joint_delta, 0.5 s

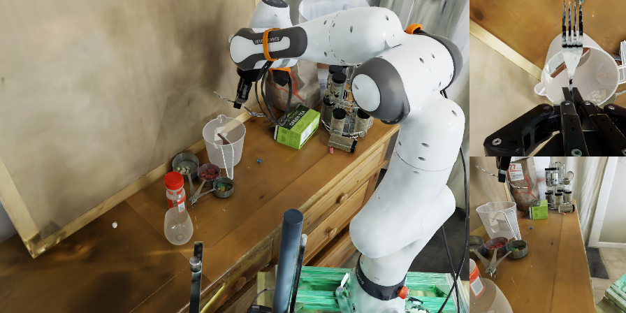R joints 34 2 2 -121 15 132 -60, 463 376 202, 2 26 -96, -100 5 0, 5. Camera -651 330 1091, 71 3 -71, 5 -100 0

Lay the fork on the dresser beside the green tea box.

R482501482497395452587495
